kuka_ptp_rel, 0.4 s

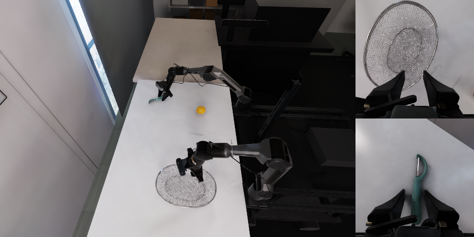R joints -12 150 -128 31 60 -69, 580 -352 16, 40 34 -85, 66 -75 1, 46. L joints -9 94 -69 -4 61 -31, 334 249 138, 14 -3 -99, 38 -92 9, 45. Camera 371 617 1001, 5 -62 -78, -100 -9 0

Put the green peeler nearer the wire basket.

R: PTP_REL {A1 0.12, A2 -0.27, A3 0.41, A4 0.02, A5 -0.15, A6 0.05}
L: GRIP(45.9)
